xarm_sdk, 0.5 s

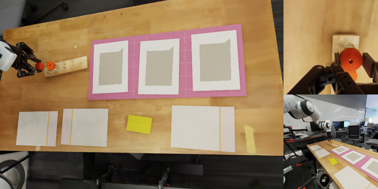R 650 430 78, 1 2 -100, 99 17 1, 37. Camera 425 -196 706, 15 26 -95, 2 -96 -26
arm.set_servo_cartesian([649.9, 430.1, 77.7, 179.5, -0.8, 99.8])
arm.set_gripper_position(371)

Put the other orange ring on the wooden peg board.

arm.set_servo_cartesian([649.5, 429.5, 68.9, 179.8, 0.2, 98.6])
arm.set_gripper_position(3)
